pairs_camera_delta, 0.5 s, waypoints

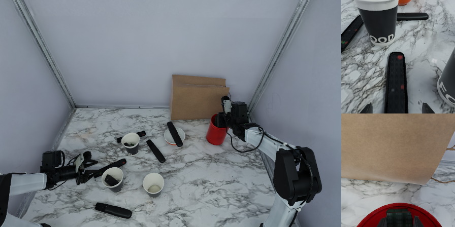R 262 10 934, -15 -24 96, 99 -10 13, 26. L -345 250 831, 76 -1 65, 51 62 -59, 50. Camera 853, 2 -68 -73

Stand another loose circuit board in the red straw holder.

R: position x=+0 y=-1 z=+0 rotation rx=+0.2 ry=-0.1 rz=+0.0 grip=+16 | L: rotation rx=-0.1 ry=+0.0 rz=+0.0 grip=+1
